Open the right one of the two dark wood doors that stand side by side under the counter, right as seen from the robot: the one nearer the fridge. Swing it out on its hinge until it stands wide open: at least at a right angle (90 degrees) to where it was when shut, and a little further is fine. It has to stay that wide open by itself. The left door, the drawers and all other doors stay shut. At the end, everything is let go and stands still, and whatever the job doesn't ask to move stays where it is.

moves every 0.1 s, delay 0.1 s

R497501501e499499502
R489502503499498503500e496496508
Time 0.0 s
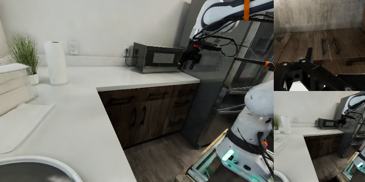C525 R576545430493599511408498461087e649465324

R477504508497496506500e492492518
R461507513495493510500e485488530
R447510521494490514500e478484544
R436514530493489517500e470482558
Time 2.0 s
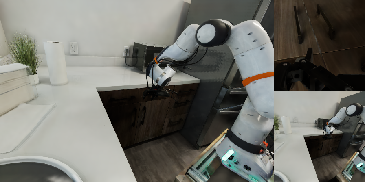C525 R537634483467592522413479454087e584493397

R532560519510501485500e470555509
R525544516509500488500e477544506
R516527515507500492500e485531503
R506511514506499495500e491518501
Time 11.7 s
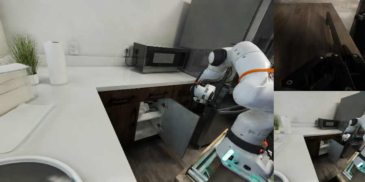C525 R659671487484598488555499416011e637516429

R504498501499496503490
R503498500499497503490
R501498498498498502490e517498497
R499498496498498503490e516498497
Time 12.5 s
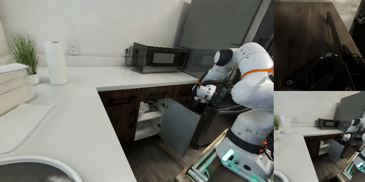C525 R662671489484598488559500419011e645516428

R496498493
R496498493
R496498493
R497498494
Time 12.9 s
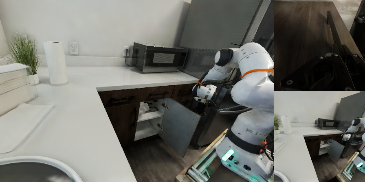C525 R662671489483598488558500419011e645516428

R497498494
R498498495
R498498495
R499498496
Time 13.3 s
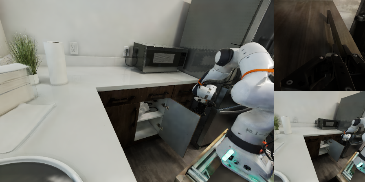C525 R661671488482597487558500419011e646516428

R500498497
R502498498
R502498499
R503498499
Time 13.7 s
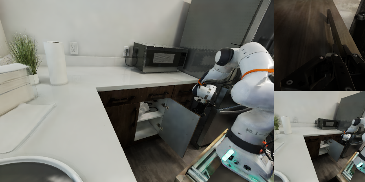C525 R660671487481597487558500419011e646516428

R503498499
R502499500500500500520
R500500500500500500520
R500500500500500500535
R501499505501500500526e507500498
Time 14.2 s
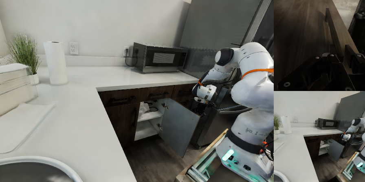C525 R660672486481597486558499419025e646516428

R501497509502500499517e507500499
R501497511502500500509
R500496512
R499497512502502499500
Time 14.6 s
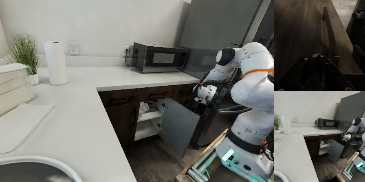C525 R661672485481597485559499420047e647516428

R499497511
R499499510
R501501507
R502503505
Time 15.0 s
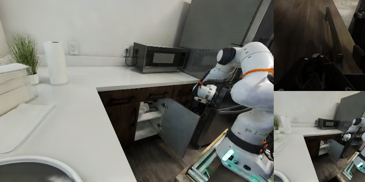C525 R660671486481597486558500419047e648515427

R502503503
R505488504501500500514
R508472506501500500514
R510450506500500500525
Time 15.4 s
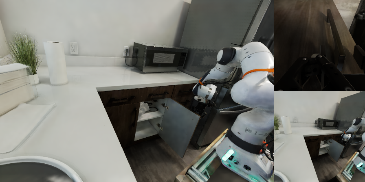C525 R661670488481597487558500418054e648514427

R511431504499499500516e507452477
R507423498498499501527e507445472
R502423491498500501520
R497446486498500502512
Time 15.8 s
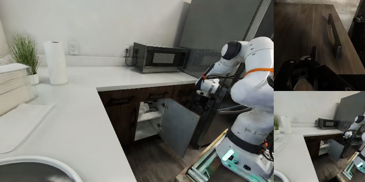C525 R665653494483598489558501419080e649505423

R493469483
R491488482497500502500
R492499484497500501500
R494501486
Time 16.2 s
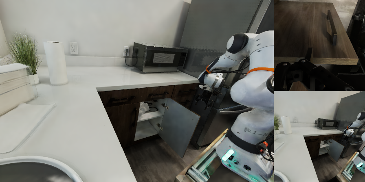C525 R665643493482598489558501419088e649497418

R496499489
R497498492
R498496495
R498496498
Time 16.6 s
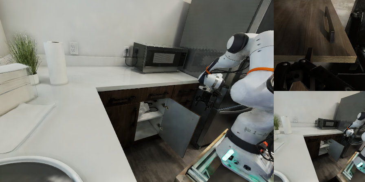C525 R664644490482597487558500419088e649497418

R499496499
R499498500
hold
hold
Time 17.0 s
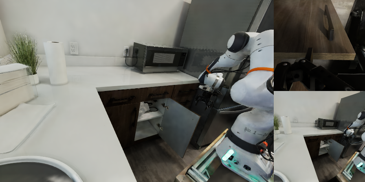C525 R664642490482597487558500419088e649496418

hold
hold
hold
hold
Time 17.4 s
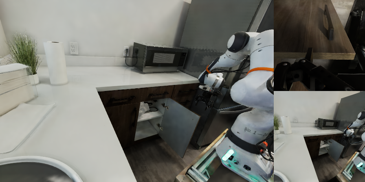C525 R664642489481597487558500419088e649496418

hold
hold
hold
hold
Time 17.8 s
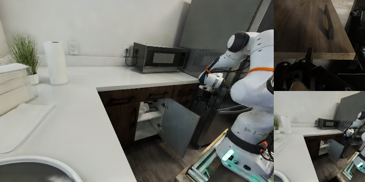C525 R664642489481597487558500419088e649496418

hold
hold
hold
hold
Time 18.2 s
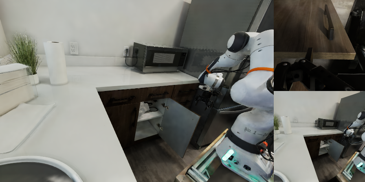C525 R663642490482597487558500419088e649496418

hold
hold
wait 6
R501500502
R501500502
done
